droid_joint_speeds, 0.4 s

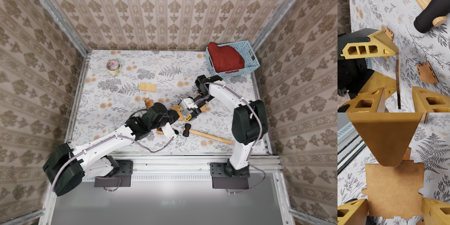R joints 22 118 86 -73 -56 -107, 269 -51 120, -44 72 -54, 86 51 -2, 52. L joints -50 81 48 -7 9 98, 243 -12 148, 37 -67 -65, -32 56 -76, 27. Camera 23 21 850, 33 0 -94, 2 -100 1

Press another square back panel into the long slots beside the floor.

[0.00, 0.00, 0.00, 0.00, 0.00, 0.00, 0.56, -0.01, 0.01, -0.01, 0.02, 0.00, 0.00, 0.70]
